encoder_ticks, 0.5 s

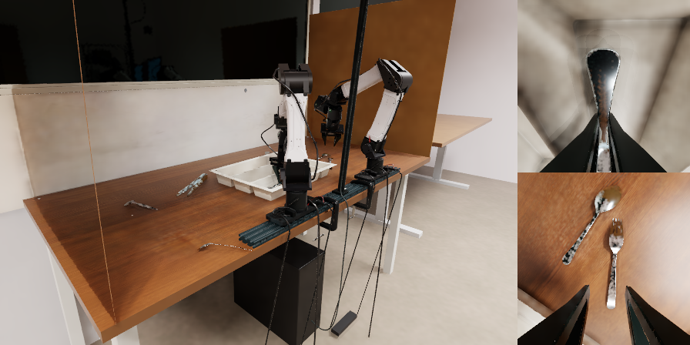R joints -4 73 46 -45 16 48, 259 -312 107, 26 -29 -92, -80 -59 -4, 40. L joints -43 103 59 -51 -6 44, 213 74 24, -1 13 -99, -100 -5 1, 10. Camera -530 913 428, 69 -66 -31, -69 -72 0
2004,2881,2574,1533,2233,2589,40,1554,3223,2718,1472,1980,2548,10

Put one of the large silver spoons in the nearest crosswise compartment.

1998,2896,2578,1530,2264,2605,41,1555,3227,2716,1476,1978,2544,0
